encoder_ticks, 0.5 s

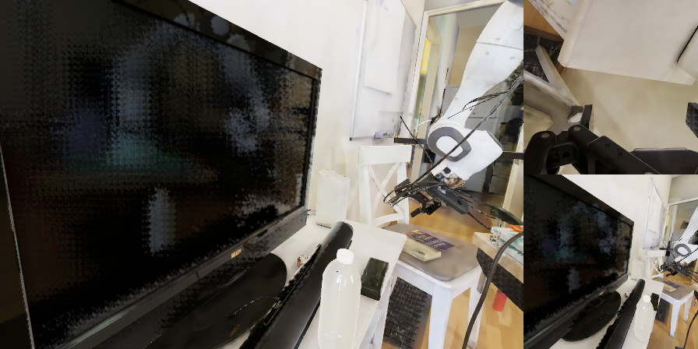R joints -87 42 14 -120 121 160 -106, 529 201 99, 35 51 -79, -10 85 51, 87. Camera -453 505 410, 95 22 -22, 23 -97 4
1058,2523,2207,684,3421,3870,845,87

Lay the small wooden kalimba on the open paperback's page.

1122,2419,2264,580,3276,3946,913,87
